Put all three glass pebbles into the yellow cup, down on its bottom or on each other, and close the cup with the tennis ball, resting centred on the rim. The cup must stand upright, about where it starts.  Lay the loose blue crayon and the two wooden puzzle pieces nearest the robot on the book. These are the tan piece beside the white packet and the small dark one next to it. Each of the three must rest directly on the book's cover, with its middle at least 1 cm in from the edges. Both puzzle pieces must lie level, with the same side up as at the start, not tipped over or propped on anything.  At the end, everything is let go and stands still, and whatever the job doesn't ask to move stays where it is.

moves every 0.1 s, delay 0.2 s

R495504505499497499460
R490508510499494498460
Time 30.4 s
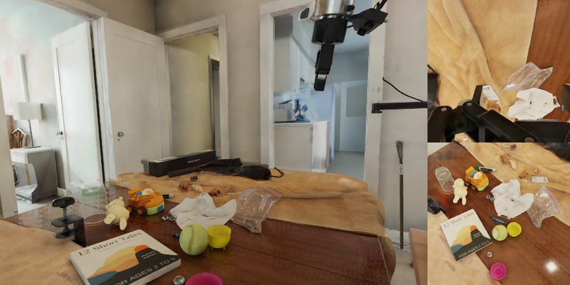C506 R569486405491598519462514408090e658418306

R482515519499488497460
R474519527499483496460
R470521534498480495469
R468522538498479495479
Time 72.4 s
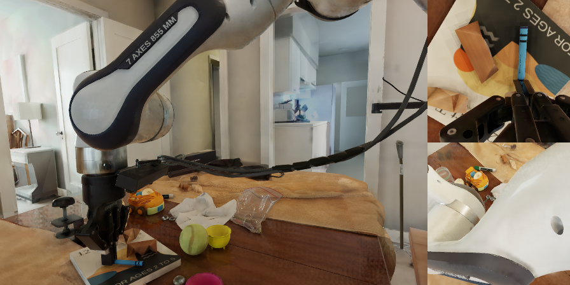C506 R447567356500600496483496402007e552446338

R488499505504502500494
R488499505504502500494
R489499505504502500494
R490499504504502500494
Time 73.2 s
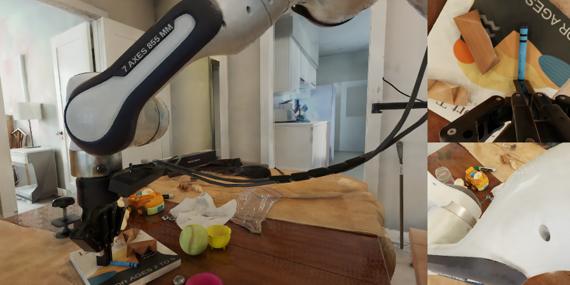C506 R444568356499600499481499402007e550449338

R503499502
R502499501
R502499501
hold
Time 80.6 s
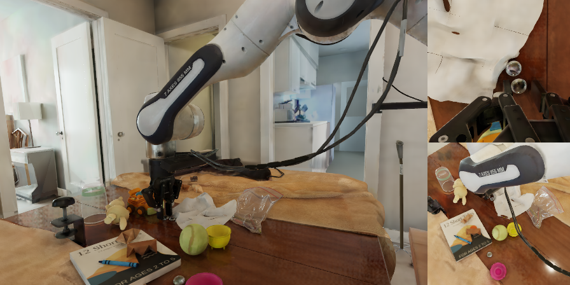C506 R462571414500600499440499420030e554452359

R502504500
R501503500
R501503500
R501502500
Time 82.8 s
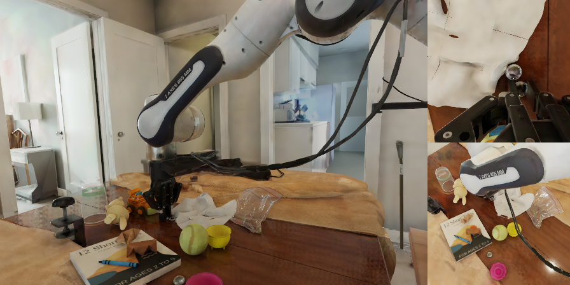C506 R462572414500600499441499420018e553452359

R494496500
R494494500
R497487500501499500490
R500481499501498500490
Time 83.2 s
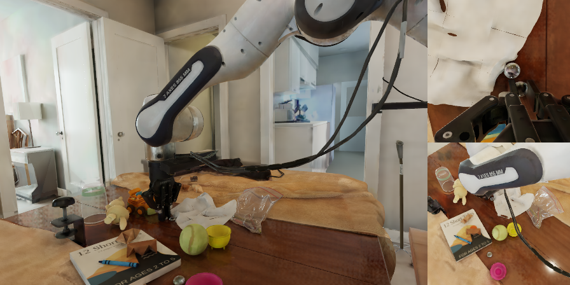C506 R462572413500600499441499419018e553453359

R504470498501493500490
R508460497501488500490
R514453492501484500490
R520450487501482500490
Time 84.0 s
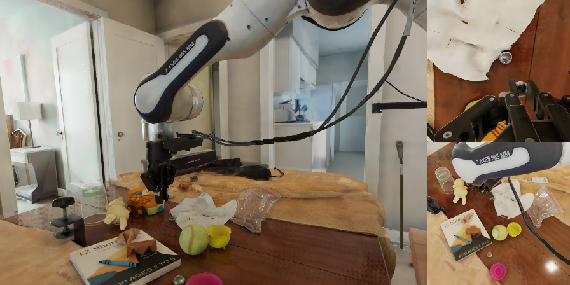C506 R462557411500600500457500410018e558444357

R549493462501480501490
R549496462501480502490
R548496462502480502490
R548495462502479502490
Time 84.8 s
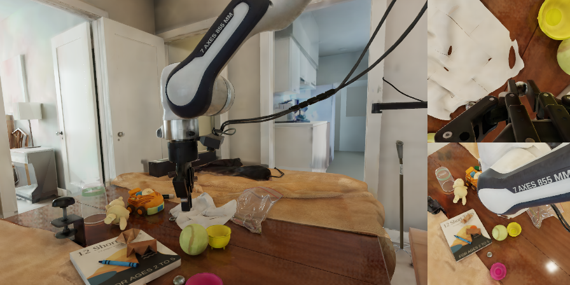C506 R483557392503600498491498400018e571426350

R535495474502485503490
R530498478502487503490
R526499482502488503490
R523501484502488503490
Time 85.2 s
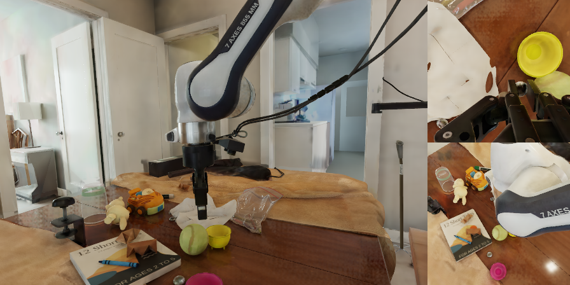C506 R492558383503600498507498400018e577421348

R520501486502489503490
R516499488502491504490
R512499492502493504490
R510499494502494503490
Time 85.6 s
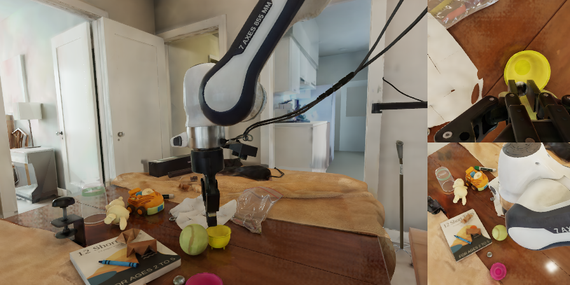C506 R497561379503600498515497401018e579419347

R509500495502494503490
R507501496502495503490
R506502496502495503490
R505501497502495503490
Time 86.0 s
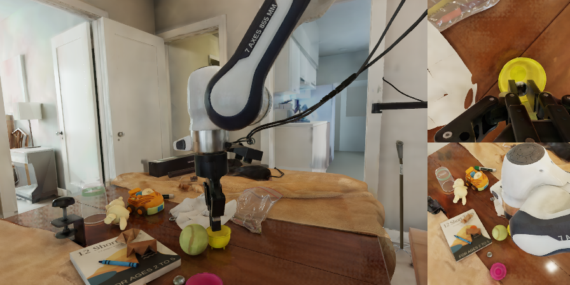C506 R499562378503600498519498402018e579419347

R504499498502496503490
R503498499502497503490
R503498499502497503490
R503498499502497503490
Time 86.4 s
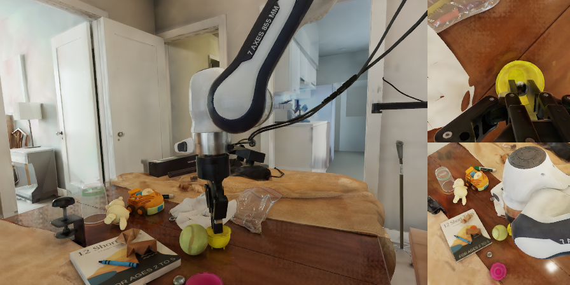C506 R500563377503600498520498402018e579419346

R503498499502497503490
R503497499501497502490
R503496499
R502495500
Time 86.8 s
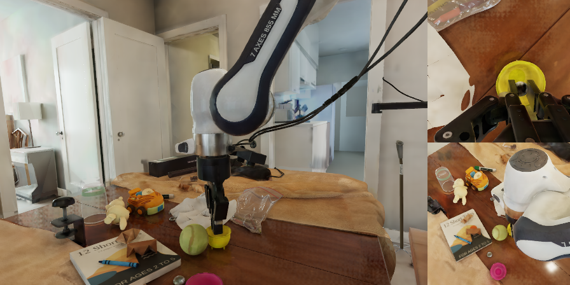C506 R500564377501600499522499402018e579419346

R502495501
R502496501
R501498500
hold
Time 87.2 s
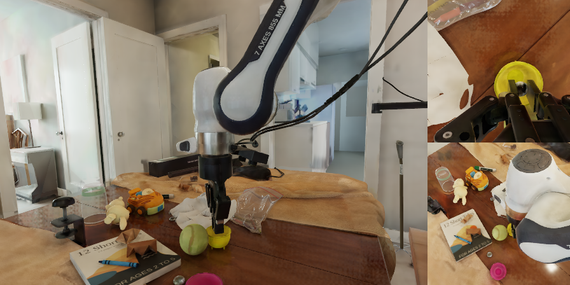C506 R500563377500600500523500403018e580418346

hold
R499502500
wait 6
R498505501
R497509502
R498510502
R497509502
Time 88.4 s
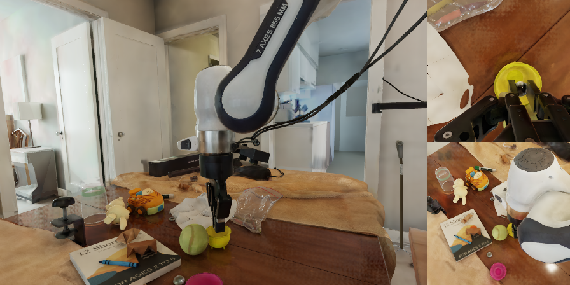C506 R501563377500600500523500403018e581418346

R496506502500501501514
R495503501500500502507
R495502501500500502507
R495501501
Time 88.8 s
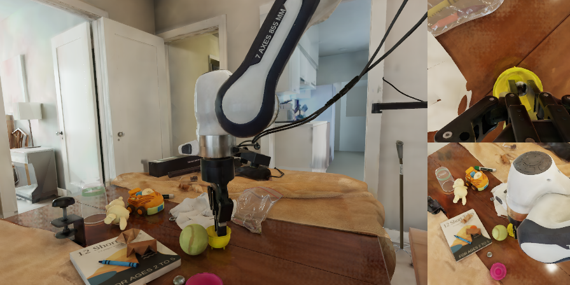C506 R502565377502600499523499403022e580419347

R496494500
R496486500
R489477507
R483469514500499501500
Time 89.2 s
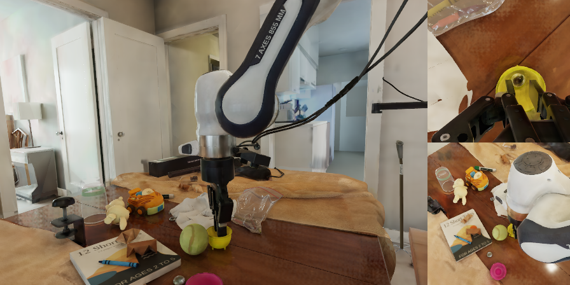C506 R502565377501600499523499403025e580418347

R477467521500498500509
R473470527500498500509
R471476530500498500507
R469483532500497499500
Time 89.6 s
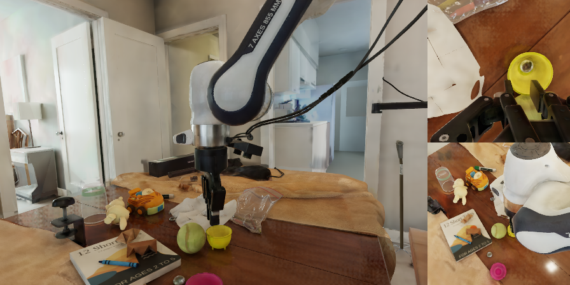C506 R497558381500600500524500403031e581418347

R467489532499497499500
R465494533499497498500
R463496533499497498500
R461497533499497499500
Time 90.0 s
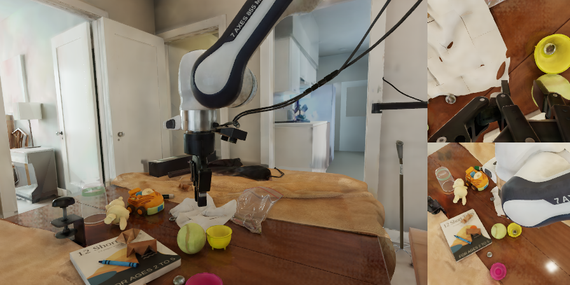C506 R489551390499600500526501403035e580419350

R460497533
R460497532
R460501532499498499500
R459505531499497499500
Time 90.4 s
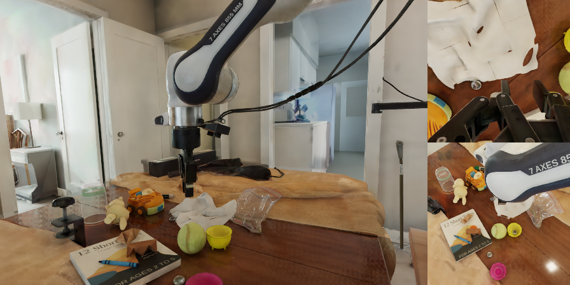C506 R480549401499600501528501404035e574425354

R464517526498497499500
R469525520498497499500
R476527513498498499500
R481527506
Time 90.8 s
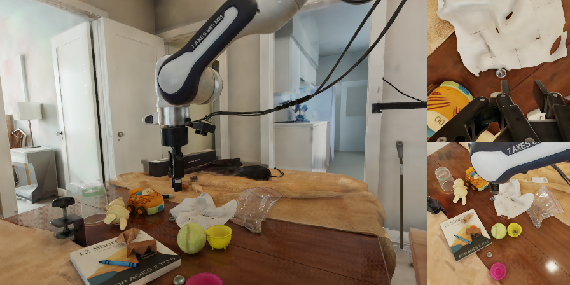C506 R472549410499600501529501404035e568432358

R485523501
R487519499
R489515498
R490511498
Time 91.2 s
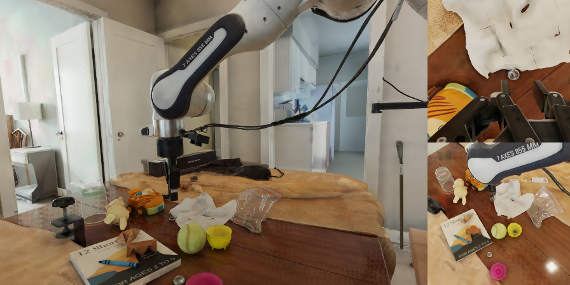C506 R469557413501600501530500405035e563439361

R491510498
R492510497
R493511497
R493512496
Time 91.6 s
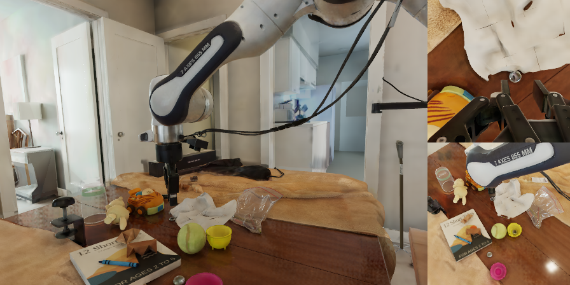C506 R468560413502600500530500405035e562441362

R492509497
R492507497
R492504498
R492503498
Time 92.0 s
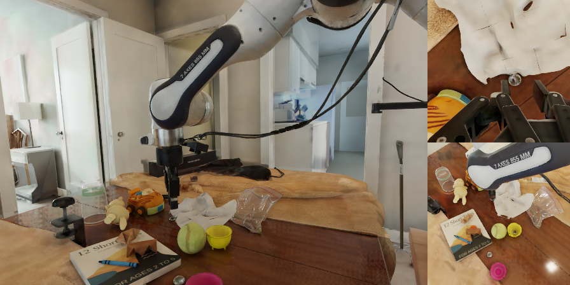C506 R469562413502600500530499405035e561442362

R492502498
R491502497
R492502497
R494502498
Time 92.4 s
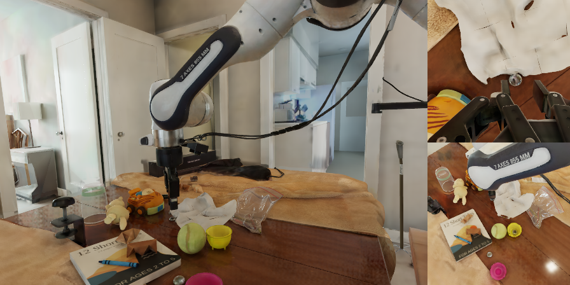C506 R468563413502600500531500405035e561442362

R496502499
R498501499
hold
hold
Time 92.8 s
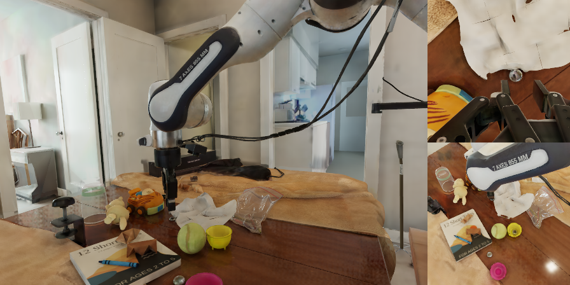C506 R467563412500600500531500405035e561443362

hold
hold
hold
R500504501
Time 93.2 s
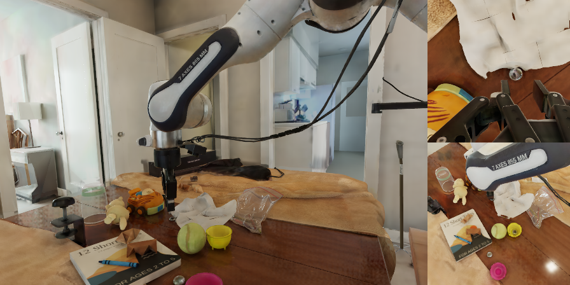C506 R466563412500600499531499405035e560443363

R498509502
R498514502
R498517502
R498514502
R498513502
R498510502
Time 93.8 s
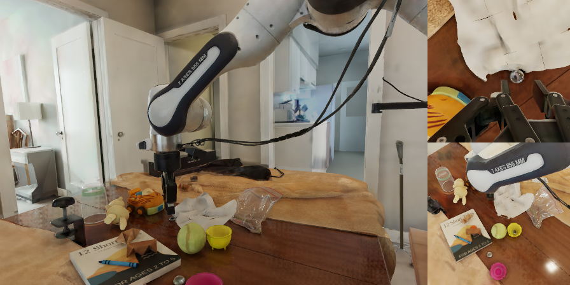C506 R466567412500600499531499405035e560445363

R499510502
R499507502
R500507501
R500508501
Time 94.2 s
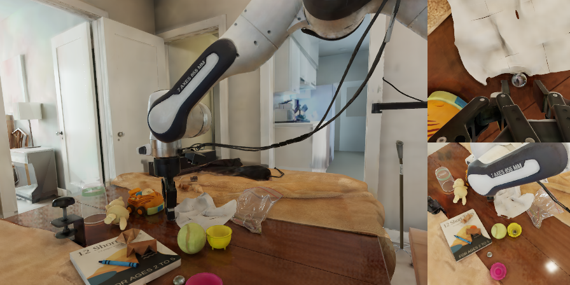C506 R466570412500600499531499405035e559447363

R501506500
R502505500
R502503500
R502501500
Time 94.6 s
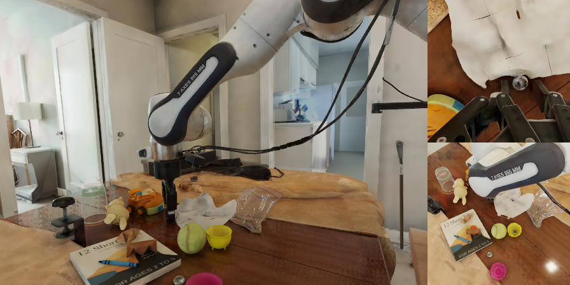C506 R466572412500600499531499405035e558448364

hold
hold
R502500500
R502500500
R502501499
R502501499
R502500499
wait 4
R501500499500500500465
R501500499500500500466
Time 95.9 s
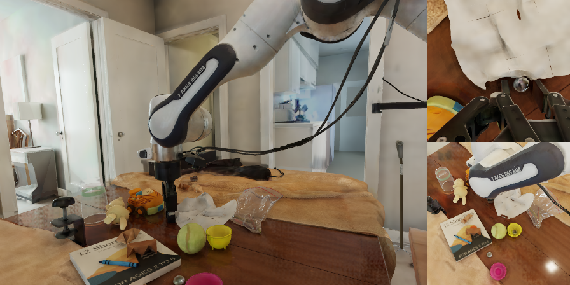C506 R466572413500600499531499405035e558448364

R502500499500500500469
R502500498500500499480
R502500498500500499483
R502500498500500499483
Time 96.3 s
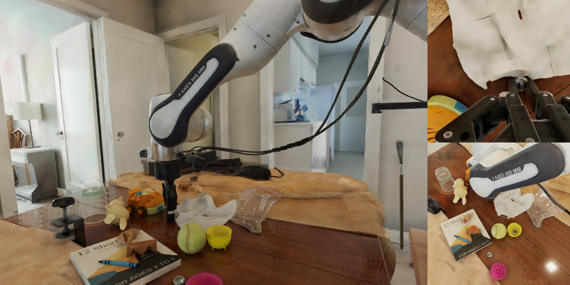C506 R466572413500600500531500405017e558448364

R501500498500500499483
R501500498
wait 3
R498499498
R496498497
R495497498
R494495499
R496487500
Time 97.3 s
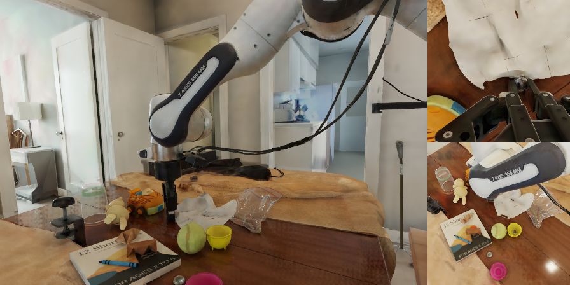C506 R466572412500600499531499405017e558448363

R497480501500502500490
R499467500500505500490
R501457499501507501490
R506451494501510501490
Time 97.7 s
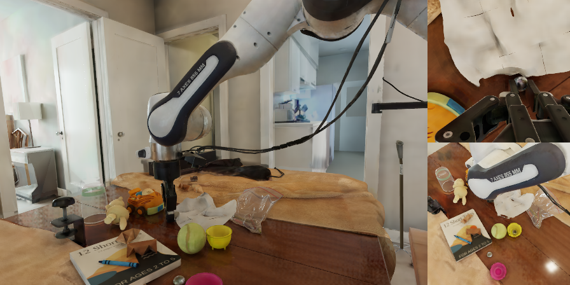C506 R466571411501600499532499405017e559446363

R511450488501511500490
R520458481500512500490
R526465476501512500490
R532476472501512500490
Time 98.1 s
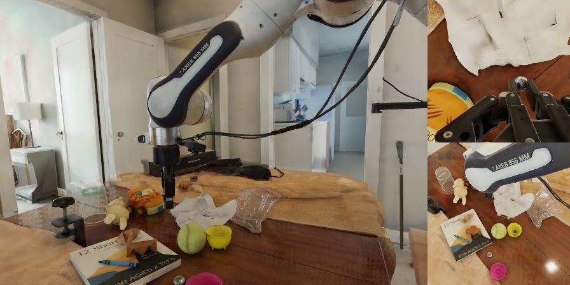C506 R467560408500600499526499403017e562440360

R535484470501512500490
R534489470501512501490
R533493471502512502490
R532493472502512503490
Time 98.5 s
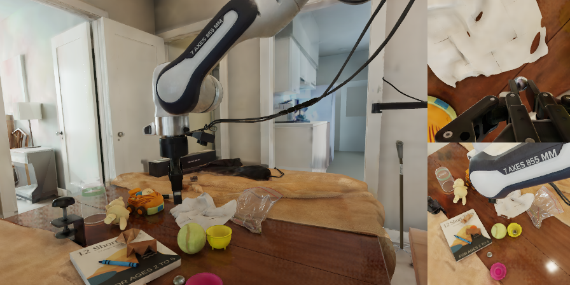C506 R476554399502600498517498402017e568431355

R532493472502513503490
R531493472502513503490
R531493472502513503490
R529495472502512504490
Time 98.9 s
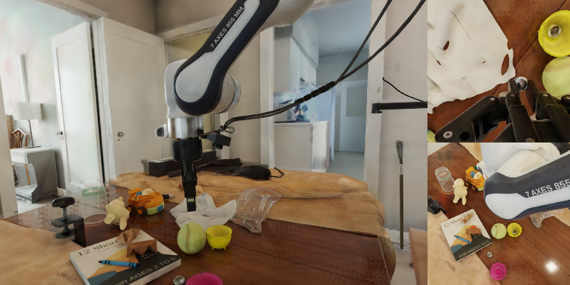C506 R486556389503600498508498400017e574424351

R526496474502511504490
R518495482502509504490
R513498488502509503490
R508501493502508503490
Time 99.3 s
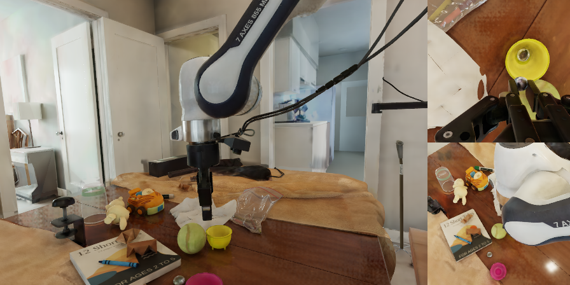C506 R496557379503600498499498400017e580419347

R504503495502508503490
R501503497502507504490
R498501498502506504490
R495500501502505504490
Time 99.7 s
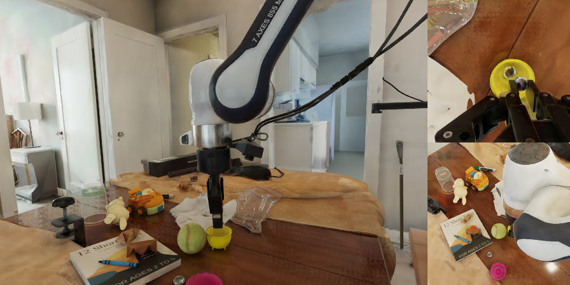C506 R501560375503600498494498400017e582417345

R493499503502505503490
R491500504502504503490
R490501505502504503490
R489503505502504503490
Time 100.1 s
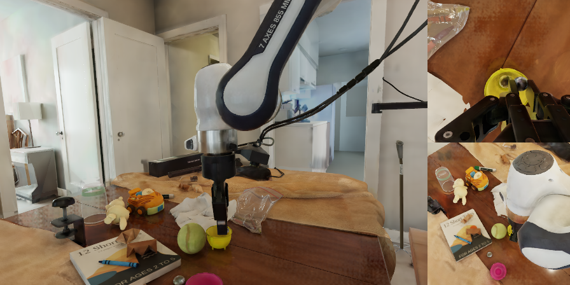C506 R503562373503600498492498400017e582417345

R489502506502504503490
R488501507502504503490
R487499507502503503490
R487499507502503503490
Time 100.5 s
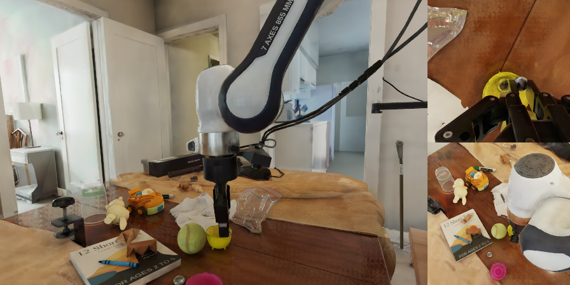C506 R504563373503600498491498400017e582417345

R487499507502503503490
R487499507502503503490
R489499506502502502490
R491499504
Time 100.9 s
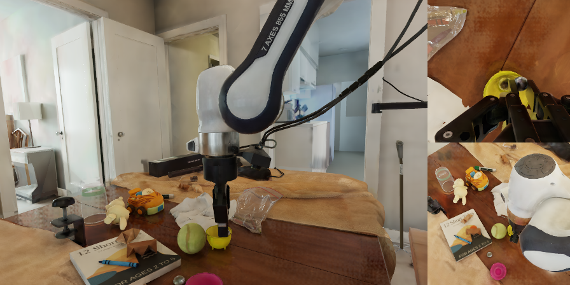C506 R503563373502600499490499401017e582417345

R493499503
R495500502
R497500502
hold
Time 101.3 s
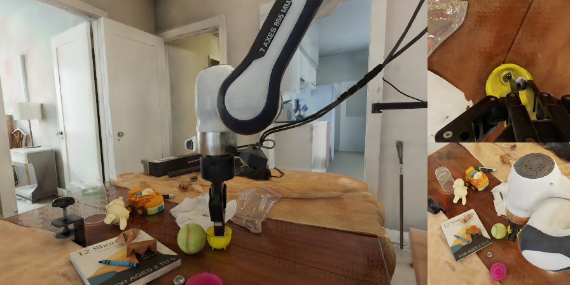C506 R501563374500600500488500401017e581417344

hold
hold
R502499500
R502499500
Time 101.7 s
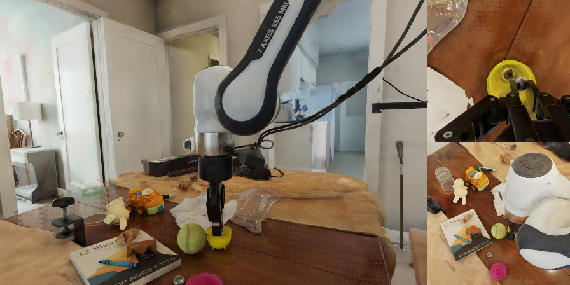C506 R500563374500600500488500401017e580418345

R502499500
R502499500
R502499500
R502499500
R502499500
R502499500499500500514
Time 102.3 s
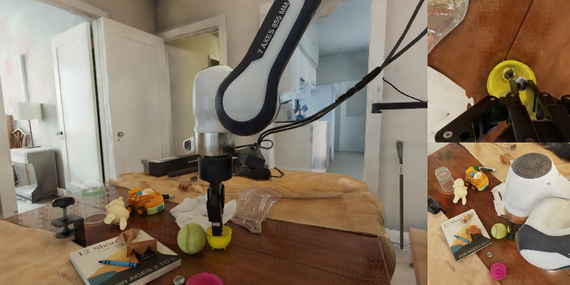C506 R500563374500600500489500401017e580418345

R502499500499500500508
R502499500499500500508
R502499500
R501492499
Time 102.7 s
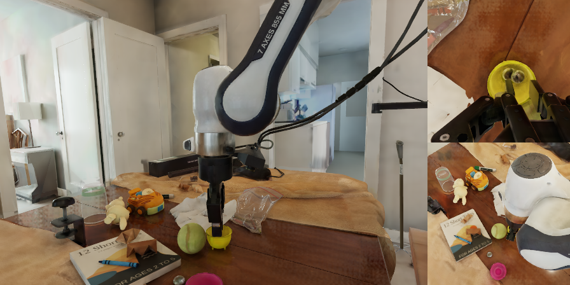C506 R500563374500600500488500401025e580418345

R500485498499501500500
R494477490499503500500
R488471483500504501500
R481474473500505501509
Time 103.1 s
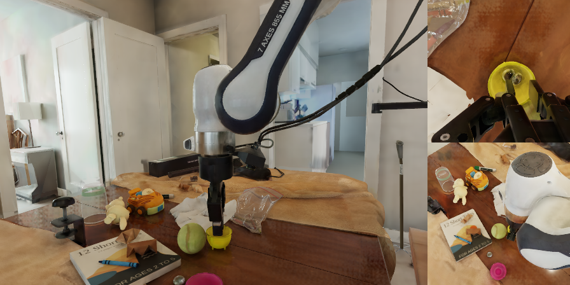C506 R501562374501600500488500401025e581417344

R477479464500505501509
R475488460500505500507
R474495460500505500500
R473501462500505500500
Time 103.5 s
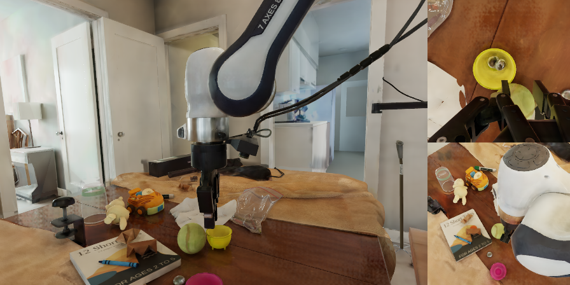C506 R496555368500600500483500401034e583415342

R472507464501505500500
R472516467501505499500
R473522470501505499500
R478521478500504499500
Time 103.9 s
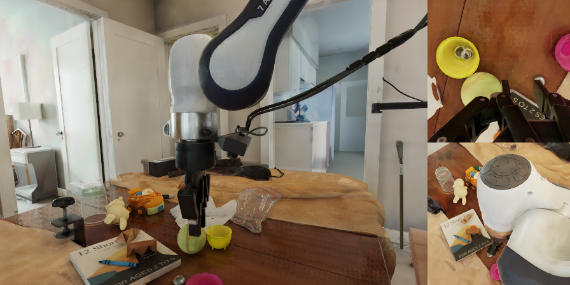C506 R490553357499600499478499402034e582416339

R482523485500503499500
R485523490500503500500
R486522492
R487521492501502501500
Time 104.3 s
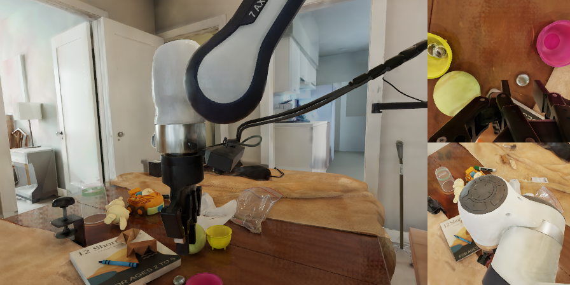C506 R486558350501600499474500403034e576419337

R487518492
R488516492501502502500
R489515494
R489515496
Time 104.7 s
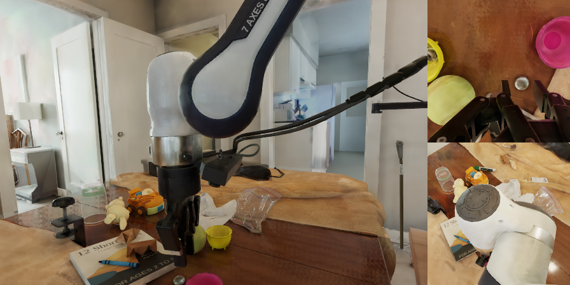C506 R485563349502600499472500404034e573422337

R490515497
R490514497
R491511497
R491509497
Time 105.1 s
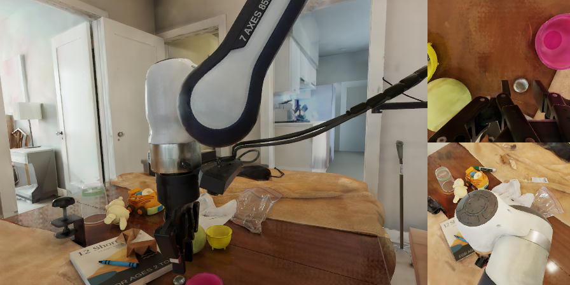C506 R484565349502600499471500404034e571423337

R491507497
R491505497
R491505497
R491505497
